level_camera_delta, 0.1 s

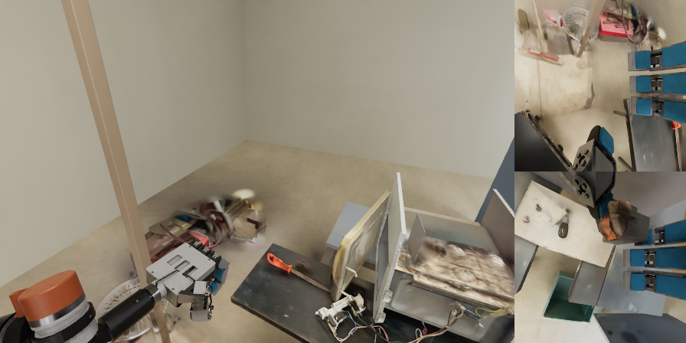R 742 557 480, -6 100 2, -70 -3 -71, 35, tips -98 -62 138, -111 -129 142, -68 -118 127, -42 -134 123. L -124 562 418, -9 99 5, 4 -5 100, 41, tips -100 64 136, -102 120 137, -74 133 135, -44 142 127. Base. Camera 675, 0 43 90, 100 -1 0

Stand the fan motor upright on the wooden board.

R500503500500500500497t500500500i500500500m500500500r500500500 L500500500t501500500i500500500m500499500r500499500 B500500500
